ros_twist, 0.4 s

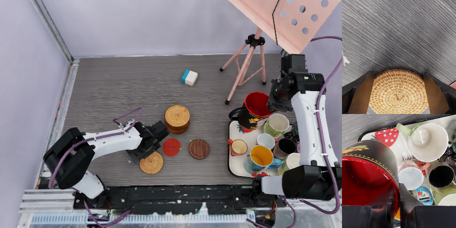R 263 -336 228, 40 -14 -90, -33 -94 0, 6. L 182 142 17, 32 25 -91, 63 -78 1, 70. Camera -172 10 951, 50 2 -86, -1 -100 -2

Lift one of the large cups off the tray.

right_twist: {linear: {x: 0.000, y: 0.000, z: 0.000}, angular: {x: 0.00, y: 0.00, z: 0.00}}
right_gripper: {position: 0.000}
left_twist: {linear: {x: -0.043, y: -0.053, z: 0.000}, angular: {x: 0.01, y: 0.00, z: -0.05}}
left_gripper: {position: 0.070}
